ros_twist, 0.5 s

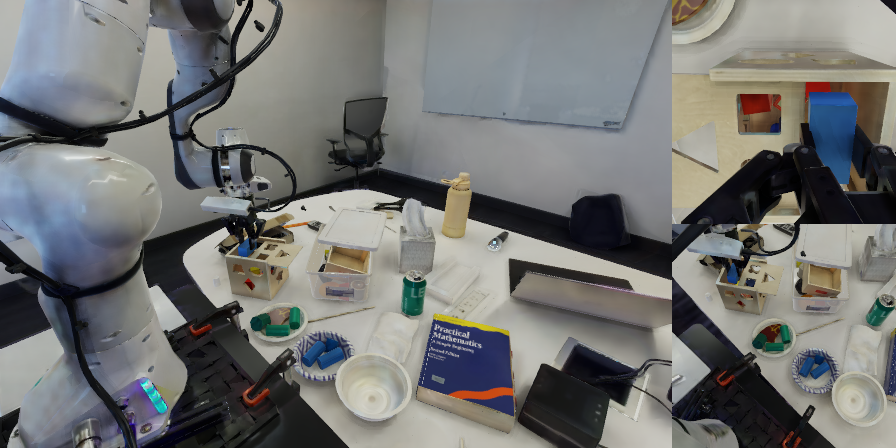R 393 343 160, -2 -1 -100, -49 87 0, 30. Camera -16 -470 649, 63 65 -44, 71 -70 -2

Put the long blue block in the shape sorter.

twist: {linear: {x: 0.000, y: -0.001, z: -0.002}, angular: {x: 0.00, y: 0.00, z: 0.00}}
gripper: {position: 0.000}
